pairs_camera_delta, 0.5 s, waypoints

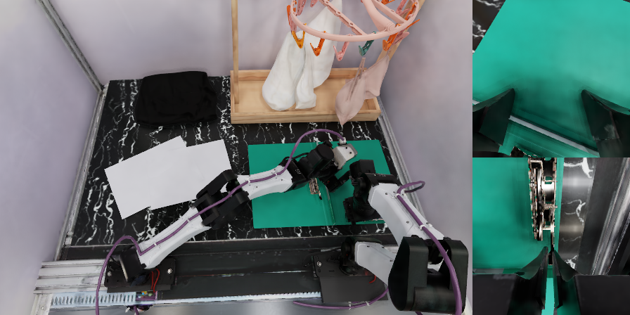R 361 191 878, 33 47 82, 7 85 -52, 7. L 344 42 972, 82 -11 56, 40 80 -45, 91. Camera 899, -1 -48 -88

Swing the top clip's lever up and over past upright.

R: position x=+1 y=-8 z=+4 rotation rx=+2.7 ry=+0.8 rz=+0.4 grip=-4 | L: position x=-4 y=-1 z=+14 rotation rx=-0.3 ry=-1.1 rz=-0.5 grip=+1
